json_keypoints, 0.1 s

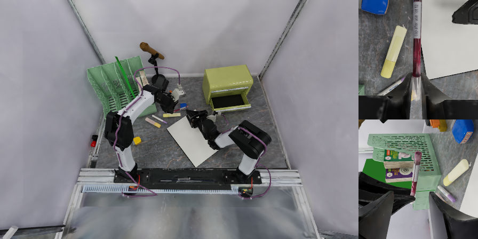R 342 -15 125, 91 39 -13, -11 -8 -99, 49. L 360 83 126, 16 -53 -83, -90 -42 9, 10. Camera -165 7 948, 49 3 -87, 1 -100 -3
{"right": {"points": [232.4, -62.3, 140.7, 345.5, -12.4, 159.4, 337.8, -17.7, 90.5]}, "left": {"points": [339.8, 146.5, 225.8, 346.0, 77.1, 126.9, 373.0, 89.7, 124.3]}}

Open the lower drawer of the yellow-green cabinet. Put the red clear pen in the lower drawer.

{"right": {"points": [232.5, -35.8, 145.0, 347.1, 7.6, 169.6, 341.1, 6.5, 99.6]}, "left": {"points": [351.3, 140.3, 234.4, 360.5, 62.9, 142.5, 379.2, 69.7, 140.9]}}
